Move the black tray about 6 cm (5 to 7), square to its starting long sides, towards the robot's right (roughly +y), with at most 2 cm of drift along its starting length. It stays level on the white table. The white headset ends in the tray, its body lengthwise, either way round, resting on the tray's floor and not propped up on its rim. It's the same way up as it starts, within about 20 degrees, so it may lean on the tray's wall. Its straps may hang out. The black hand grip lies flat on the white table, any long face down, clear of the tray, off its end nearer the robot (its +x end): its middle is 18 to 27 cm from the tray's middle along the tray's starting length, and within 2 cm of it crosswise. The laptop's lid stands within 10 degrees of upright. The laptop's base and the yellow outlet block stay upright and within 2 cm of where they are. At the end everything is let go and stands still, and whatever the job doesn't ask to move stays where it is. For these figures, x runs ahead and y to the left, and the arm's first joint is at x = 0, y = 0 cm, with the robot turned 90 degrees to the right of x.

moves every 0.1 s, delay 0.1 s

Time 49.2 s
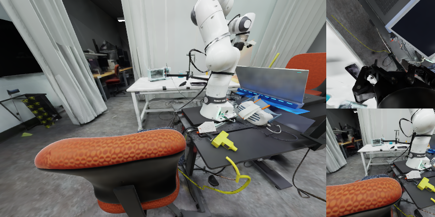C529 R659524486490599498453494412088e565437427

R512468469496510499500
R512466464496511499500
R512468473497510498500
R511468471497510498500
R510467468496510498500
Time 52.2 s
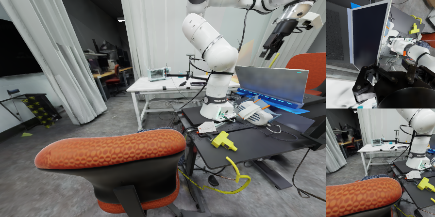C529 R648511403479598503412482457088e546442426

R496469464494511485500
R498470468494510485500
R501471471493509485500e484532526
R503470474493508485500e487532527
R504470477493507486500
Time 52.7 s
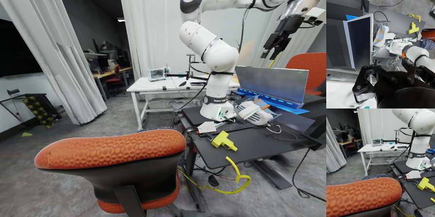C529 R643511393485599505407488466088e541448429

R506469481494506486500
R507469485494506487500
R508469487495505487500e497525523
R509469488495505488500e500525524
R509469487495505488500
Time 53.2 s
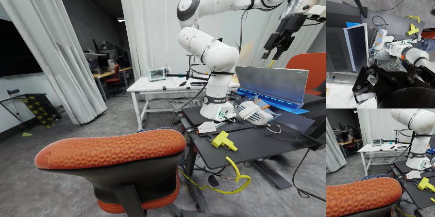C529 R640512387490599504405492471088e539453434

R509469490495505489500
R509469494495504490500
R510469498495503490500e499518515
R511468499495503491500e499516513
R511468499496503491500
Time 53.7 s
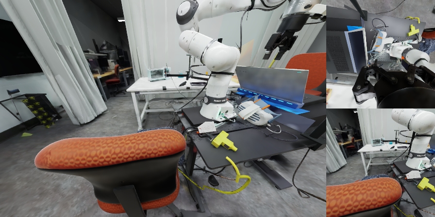C529 R639512385492600504404494473088e540456438

R511468500496503492500
R510471501496502493500
R507477502497501495500
R503487502
R500495502
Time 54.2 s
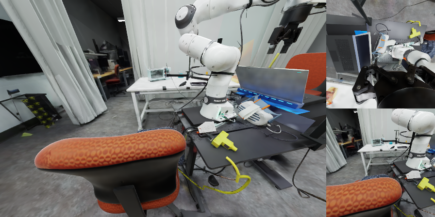C529 R642505384500600499403500474088e540459440

hold
R499502501
R500502500
R501502501
R501502501
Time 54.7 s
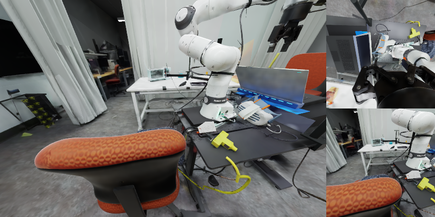C529 R642504384501600499403500475088e540460441

hold
hold
hold
hold
hold
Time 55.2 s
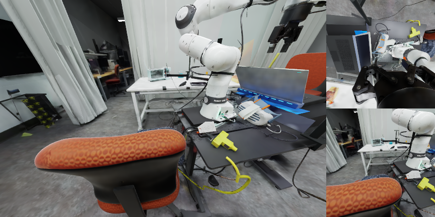C529 R642504384500600500403500475088e540459440

hold
R498511509
R495524517
R492536524
R491532517e484529510
R490535514497501499500e481536512
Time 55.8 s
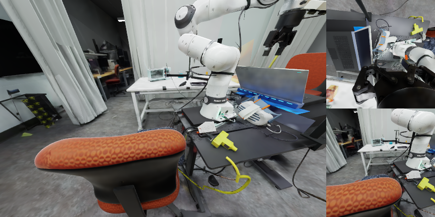C529 R642509390498600503403499474088e538461440

R490538512496501498500
R490541512496501498500
R491546509496501497500
R493549504496501497500
R499543497496501496500
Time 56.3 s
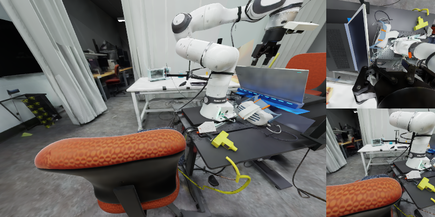C529 R639521399497600503403498474088e533468442

R504536493496501497500
R510523491497501497500e504512510
R514515492497502497500e510506512
R519505493497502497500
R523499492497501498500
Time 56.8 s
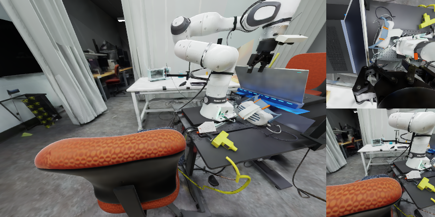C529 R641530401499600502403499474088e531472442

R528490495
R533484497
R539480499
R544477501
R547477501
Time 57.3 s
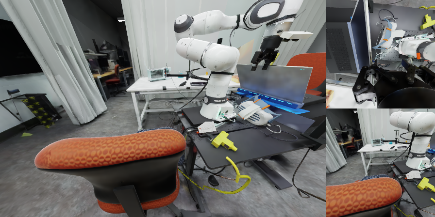C529 R647526402500600501403500475087e537469445

R549477502
R550479502
R550481503
R551484503
R552486503
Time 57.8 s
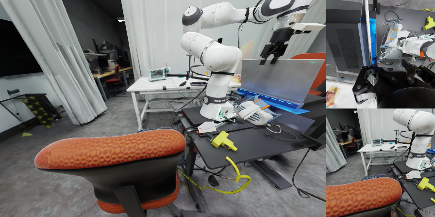C529 R660519406499600502403499475087e550460446

R553489503
R550491503
R542494501
R538497499
R534498498
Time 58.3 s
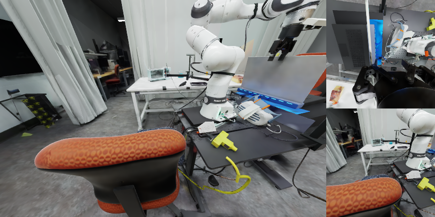C529 R673515409498600502403499474087e561454445

R531499498
R528500497498501498500
R526500496498501498500
R523501496498501498500
R522501495498501498500
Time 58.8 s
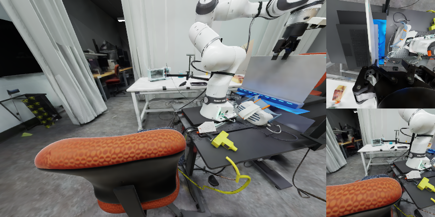C529 R679514410498600502403499475087e566451444

R522501495498501498500
R523502496498501498500
R521502495498500498500e514500502
R518502494498500498500e512500502
R515502494498500497500
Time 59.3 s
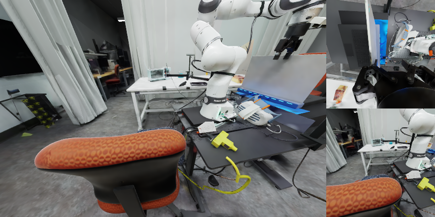C529 R682514411498600502403498475087e569450443

R513503494498500498500
R512503494498500498500
R512503494498500498500
R510503495
R507503496
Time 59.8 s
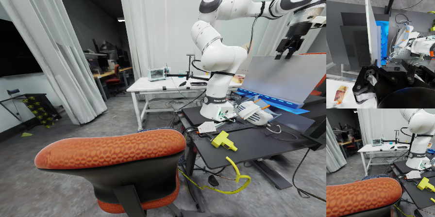C529 R684514410499600501403499475087e571450444

R504502497
R502502498
hold
hold
hold
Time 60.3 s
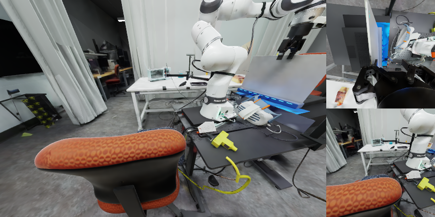C529 R686514410500600500403500475088e572450444

hold
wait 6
R485505496
R471508492
R460511489
R450513485500502501500
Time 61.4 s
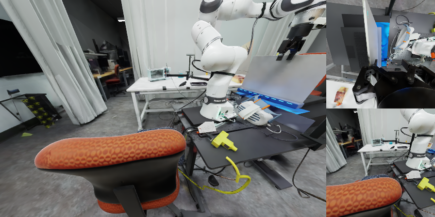C529 R684516409499600501403499475088e571450444

R446515482500503502500
R450514482500503502500
R452517479501504504500
R454520476502505506500
R459518477502505507500
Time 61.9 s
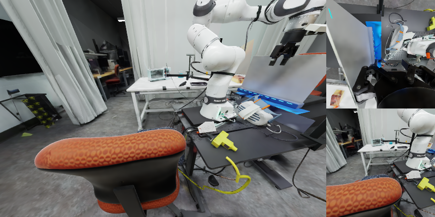C529 R671522403496600502402497478088e563453445

R461521475503506510500
R464523474504507512500
R468522474504507512500
R470526473505508514500
R472529472506509516500
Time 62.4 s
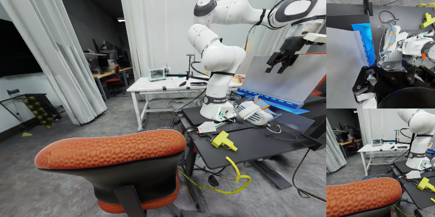C529 R662532394488599506402489487088e565452444

R474526475506508515500
R476529476507509516500
R477531477508510517500
R481526482506509515500
R485527486506509515500
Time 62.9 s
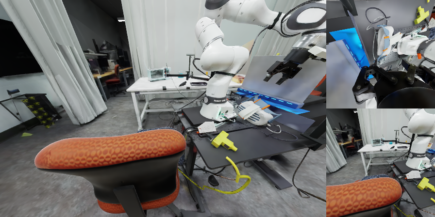C529 R655544385473595516404473496088e579446440

R488524490506509514500
R491522493505509514500
R493514495503507511500
R494510497503507510500
R494508498502506509500
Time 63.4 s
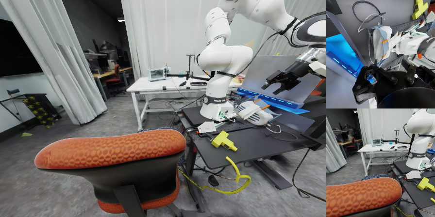C529 R652555381463589525408461502088e594441432

R494508498502506509500
R493507497501506509500
R492506496501505509500
R492505496501505509500
R492505496501505508500
